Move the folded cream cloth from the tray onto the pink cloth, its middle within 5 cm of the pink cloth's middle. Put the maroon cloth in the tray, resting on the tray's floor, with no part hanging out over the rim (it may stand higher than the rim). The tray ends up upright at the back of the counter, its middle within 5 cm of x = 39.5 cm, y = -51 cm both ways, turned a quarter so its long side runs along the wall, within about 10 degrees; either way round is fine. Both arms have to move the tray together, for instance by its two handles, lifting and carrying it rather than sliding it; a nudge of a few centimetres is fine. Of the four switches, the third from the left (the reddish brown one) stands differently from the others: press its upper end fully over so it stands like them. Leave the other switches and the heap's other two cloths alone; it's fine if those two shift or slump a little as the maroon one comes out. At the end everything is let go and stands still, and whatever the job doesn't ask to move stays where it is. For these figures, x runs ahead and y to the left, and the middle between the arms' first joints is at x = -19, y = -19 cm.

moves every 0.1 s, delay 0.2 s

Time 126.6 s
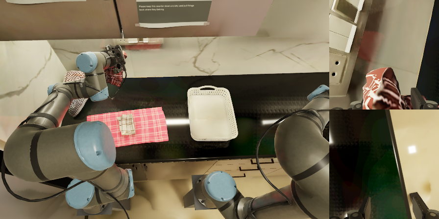C561 R691721330500600500483500401060 L445693434524567570529564429055

hold
hold
hold
hold
hold
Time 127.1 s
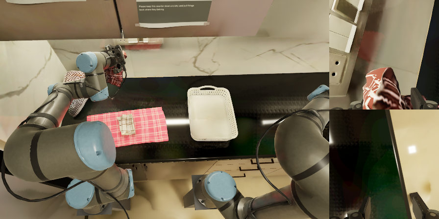C561 R691721330500600500483500401060 L445693434524567570529564429055

hold
L504500501
L516501505498500499490
L535503509496499499490
L555505513493498499490
L574506512492497500490
L591506510492497501490
L606506503493496502490
L619505495495495502490
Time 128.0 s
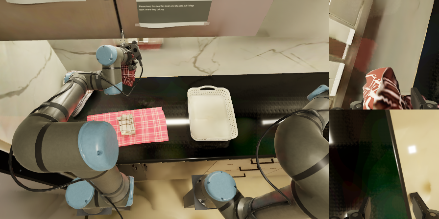C561 R691721330500600500483500401060 L471694438522573565532557424055

L628503483497495503490
L634501470499495503490
L635499457501495503490
L631497446503496502490
L623495437505497502490
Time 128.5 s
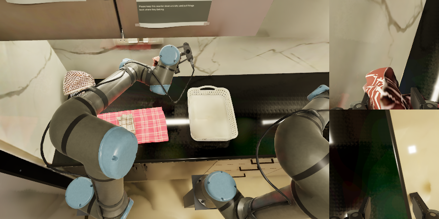C561 R691721330500600500483500401060 L529695427513576563535556425055

L611494432506498501490
L596494432506498500490
L577494438506498499490
L557495449505499499490
L535497467503500500490
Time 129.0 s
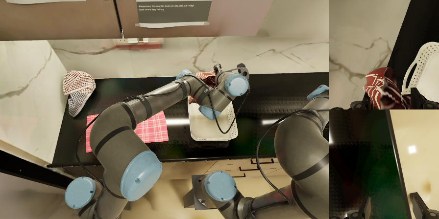C561 R691721330500600500483500401060 L577692397510570570538563432055

L516500485
L505501497
hold
hold
hold
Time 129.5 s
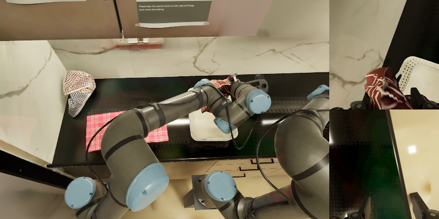C561 R691721330500600500483500401060 L586691389510568572539564434055

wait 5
L500506499499500500490
L500512500498500500490
L499517500496500500490
L499518502496500500490
L498513501497499501490
L499513502497499501490
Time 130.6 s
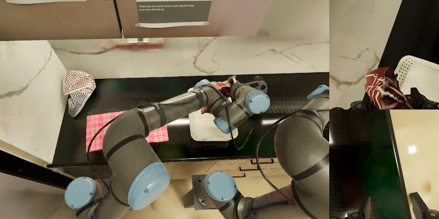C561 R691721330500600500483500401060 L586695388510571570538562431055

L499513502497499501490
L500516502496500500490
L499516502496500500490
L499514501497500500490
L498515502497500500490
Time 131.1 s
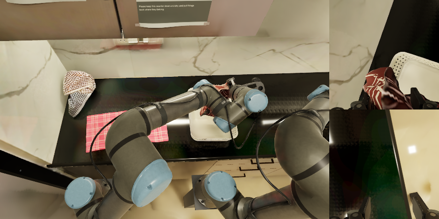C561 R691721330500600500483500401060 L586702389509575566538559428055

L498515502497500500490
L498517503496500500490
L499517503496500501490
L499515503496499501490
L499513503496499501490
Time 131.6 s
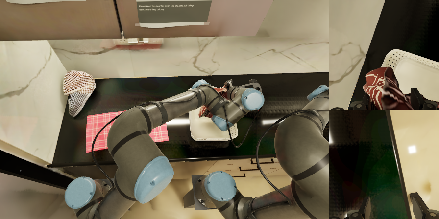C561 R691721330500600500483500401060 L586709389509578562537555425054

L499514503495499500490
L499516504494500500490
L499516505493500500490
L499512504495500501490
L499512504495500501490
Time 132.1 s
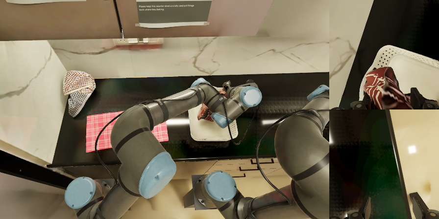C561 R691721330500600500483500401060 L586715390508583555537549421054

L499513504494500501490
L499516505493500501490
L499516505493500501490
L499513505495500500490
L498512505494499500490
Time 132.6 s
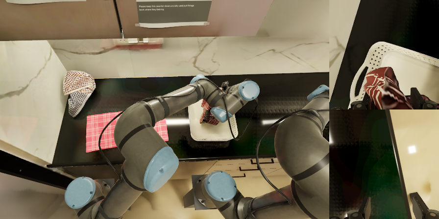C561 R691721330500600500483500401060 L586722392506588547536542416054

L498514505494499501490
L499516506493499501490
L499516506493500501490
L499510504495500500490
L498511504496500500490
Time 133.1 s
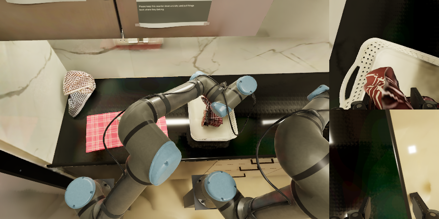C561 R691721330500600500483500401060 L586728394505593538536533413054

L499512505497500500490
L498514505497500501490
L499513505497500501490
L498514505
L499513506498500500490
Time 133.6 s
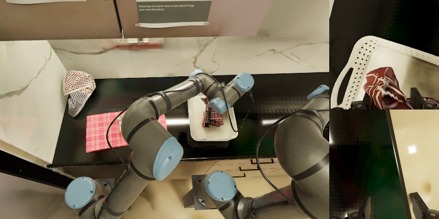C561 R691721330500600500483500401060 L586733395504594532535529411054

L499513505498500500490
L498514506497500500490
L498513505
L498513505497499500490
L499514505
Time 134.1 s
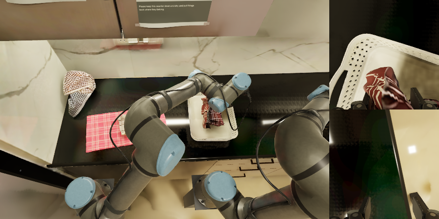C561 R691721330500600500483500401060 L585740397504596529535526410054

L498513505497499500490
L498513505
L498514506497500500490
L499513506
L499507504498500501520
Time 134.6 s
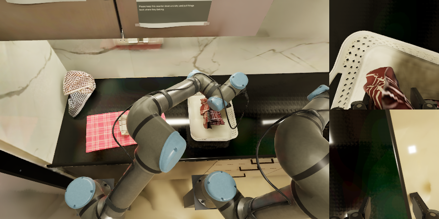C561 R691721330500600500483500401060 L585745399504597525535523409054

L499502501500500501520
L499500501500500500520
L499501500500500500513
L500492499
L499484498
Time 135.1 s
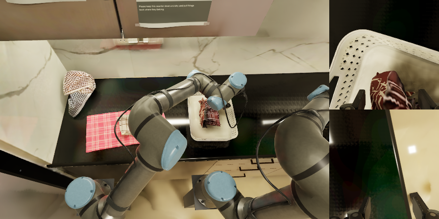C561 R691721330500600500483500401060 L585748400503597524535521409074

L499468497
L500457497
L500452504501500499476
L500455510500500499476
L500472509500500500477
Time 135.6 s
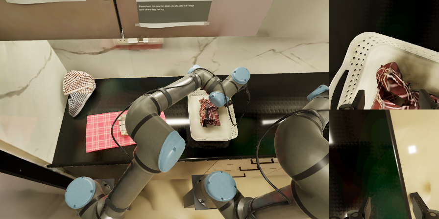C561 R691721330500600500483500401060 L585734399503597524535521409073

L500488505500500500493
hold
L500501500
hold
hold
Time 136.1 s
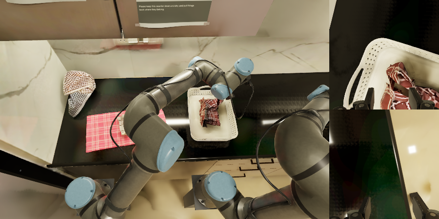C561 R691721330500600500483500401060 L585727402503597524535521409050

hold
hold
L498500503499501500500
L493502512497505500500
L486504524493510500500
L479507534490515499500
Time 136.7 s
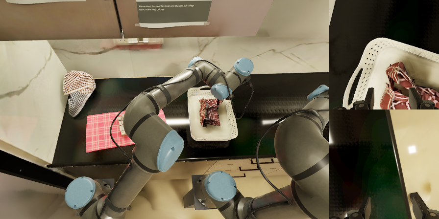C561 R691721330500600500483500401060 L584727403504597523533520408050

L474507538489517498500
L472506539489518496500
L473504536491516495500
L477503530493513495500
L484502519496508497500
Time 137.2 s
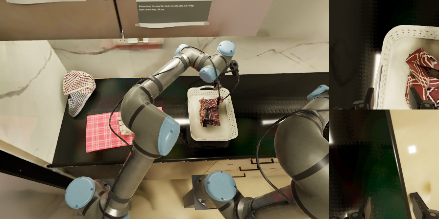C561 R691721330500600500483500401060 L574730419511599505508504400050

L493501509498504499500
L498501503
hold
hold
hold
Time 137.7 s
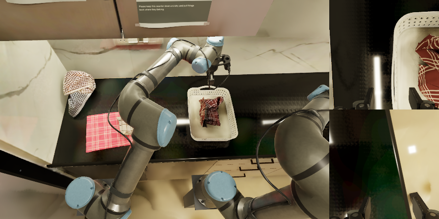C561 R691721330500600500483500401060 L570730424514599501500500400050

R496499503
R482496513
R462492527500499500500
R441489539500498500500
R423488545500497500500
R407488545500496500500
R394489539500496500500
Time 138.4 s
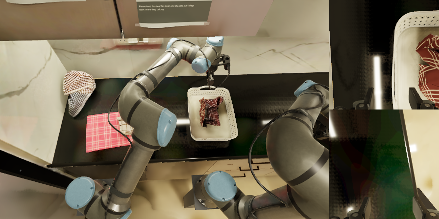C561 R672718343500600500485500401060 L570730424514599500501500400050

R387493529500496500500
R384498517500496500500
R386503504500496500500
R392508492500496500500
R402513482501496500500
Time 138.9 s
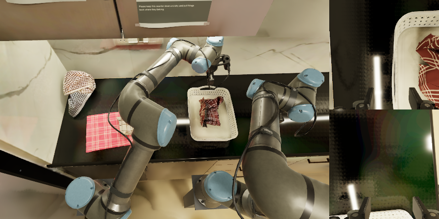C561 R621716356500600499492499400060 L570730424514599500501500400050

R415517474501496500500
R428520470500496500500
R442521470500496500500
R454521472500497500500
R466519476
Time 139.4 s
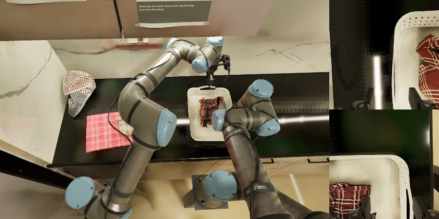C561 R582724346500600500498500400060 L570730424514599500501500400050

R476516481500498500500
R487510489
R495504495
hold
hold
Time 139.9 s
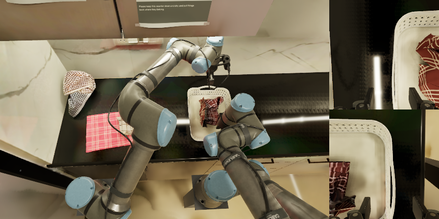C561 R572730339500600500501500400060 L570730424514599500501500400050

hold
hold
R499506499500500500485 L500506499500500500495
R498512498500500500485 L501512498500500500495
R498514498500500500486 L501514498
R498514498 L502514498
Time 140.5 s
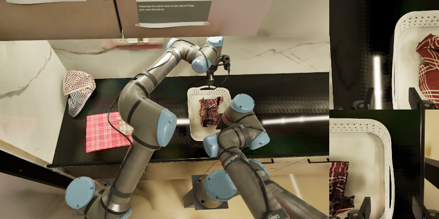C561 R572731338500600500501500400046 L570732424514599500501500400045

R498514498 L502515498
R498512498 L502513498
R499512499 L502513498
R499513499 L502513498
R500511499 L502511498
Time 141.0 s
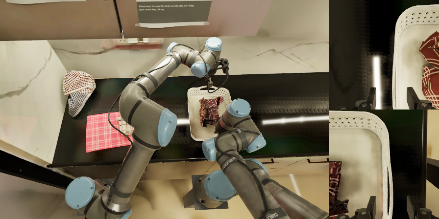C561 R571737338500600500501500400045 L570737424514599500501500400045

R500510499 L502510498
R500510500 L503511498
R499510500 L502511498
R499508500 L502509498
R500508500 L502509499
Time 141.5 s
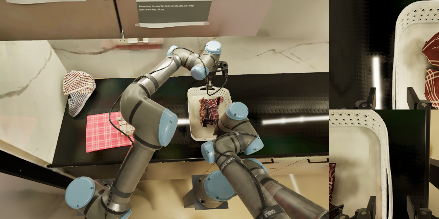C561 R571742337500600500501500400045 L571742424514599500501500400045

R500507500 L502508499
R500505501 L502506499
R500502501500501500460 L502502498500501500460
R500501500500501500460 L501501498500501500460
R500500500500501500460 L501500499500501500460
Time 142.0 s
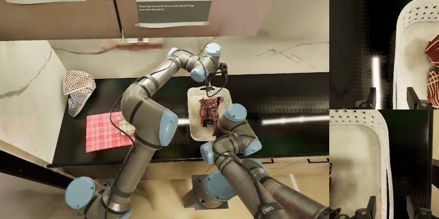C561 R571745337500600500501500400045 L571745424514599500501500400044

R500500500500500500471 L501500499500500500473
R500500500500500500485 L501499499500500500488
R500500499500500500494 L500499501500500500495
R500494499500500500494 L500493501500500500495
R500489499500500500494 L500488501500500500495
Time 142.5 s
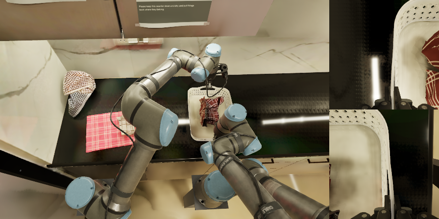C561 R571745337500600500500500400006 L571745423514599500500500400006

R500481500 L500480501
R500478500 L500474502
R500484500 L500480502
R500493500 L500490501
L500496501
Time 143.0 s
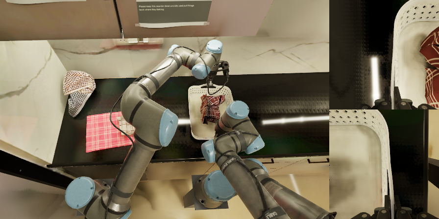C561 R571738337500600500500500400006 L571739423513599499500499400006

L500497501
L500497501
L500497501
L500497501
L500497501
R504500502500497500495 L494497503501496500495
R509500505500493500495 L488497505501493500495
R512499508500491500495 L484497506501490500495
R512499509500491500495 L484497506501491500495
R511499510500491500495 L484497506501491500495
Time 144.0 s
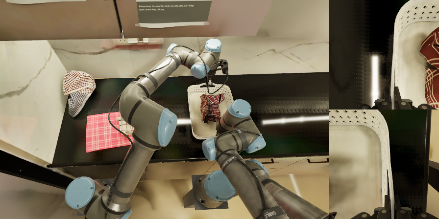C561 R574738339500600500507500400006 L568739424513599500507499400006

R511499510500491500495 L484497506500491500495
R511499510500491500495 L484497505500491500495
R512499511500491500495 L485497505500490500495
R512500511500491500495 L485497505501491500495
R511499512500491500495 L485497504501491500495
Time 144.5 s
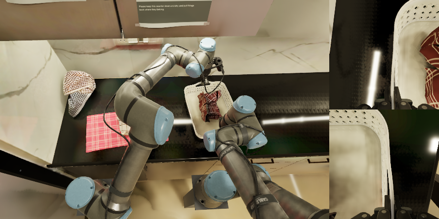C561 R579738343500600500522500402006 L561739426513599502521499402006

R511499512500491500495 L485497504501491500495
R511499513500491501495 L485497504501491500495
R507499509500494501494 L490497503500494500495
R506499509500494500494 L490497502500494500495
R507499510500493500494 L489498502500493500495
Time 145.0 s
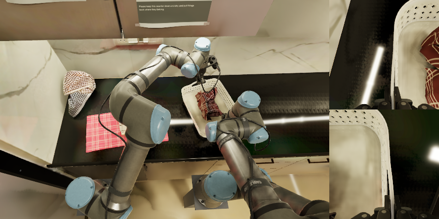C561 R584738348500600500535500406006 L555738428513599504534500406006

R510500513500492500494 L486498502501491499495
R507499510501494500494 L491497502501494500495
R507499510501494500494 L491497502501494500495
R508499512501493500494 L490498502500494500495
R510500514500492500494 L487499501500492500495
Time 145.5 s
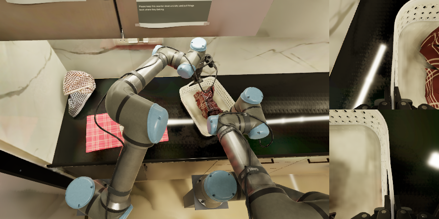C561 R588738352500600500544500410006 L551738429512599506544500410006

R507499511500494500494 L490497501500494500495
R507499511500494500494 L491497501501493500495
R507499513500494500494 L490498501501493500495
R508499515500492500494 L488498501501492500495
R507499512500494500494 L490498501500494500495
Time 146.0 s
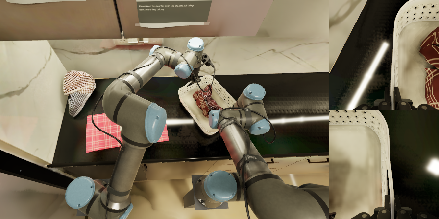C561 R592738357500600500554500416006 L546738429512599507554500416006

R507499513501494500494 L491497500500494500495
R507499514501494500494 L490497500500493500495
R507499516500492500494 L488498500501492500495
R506499513500493500494 L491498500501493500495
R506499513500493500494 L492498500501493500495
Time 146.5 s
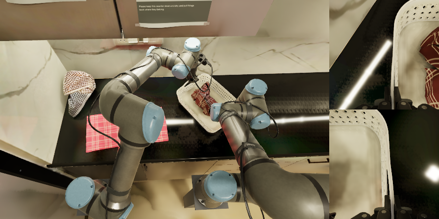C561 R595738363500600500563500422006 L541738429511599508563500422006

R506499513501494500494 L492497499500493500494
R507499516500493500494 L490498499500493500494
R506499514500494500494 L491498499500494500495
R506499515500493500494 L491498499500494500495
R505500515501493500494 L492498499501493500495
